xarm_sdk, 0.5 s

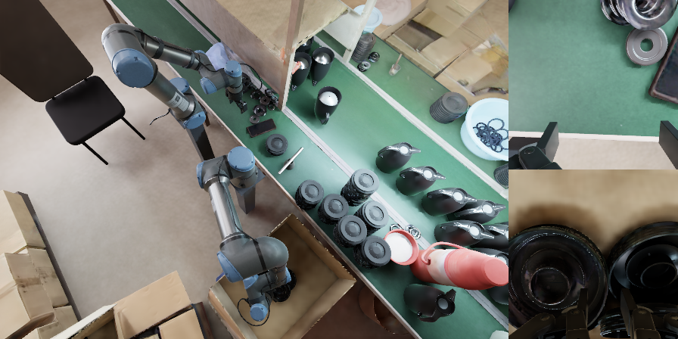R -241 -766 -246, 38 7 -92, -17 99 1, 32. L 219 71 130, 0 0 -100, 6 -100 0, 87. Camera -242 -622 1361, 23 27 -94, 76 -65 0
right.set_servo_cartesian([-240.7, -765.6, -246.1, 179.5, 22.7, -170.5])
right.set_gripper_position(306)
left.set_servo_cartesian([219.1, 71.0, 129.9, 179.9, 0.1, 3.3])
left.set_gripper_position(844)

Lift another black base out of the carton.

right.set_servo_cartesian([-239.5, -763.6, -250.2, 180.1, 22.6, -170.3])
right.set_gripper_position(170)
left.set_servo_cartesian([219.3, 70.8, 129.9, 179.9, 0.1, 3.3])
left.set_gripper_position(850)
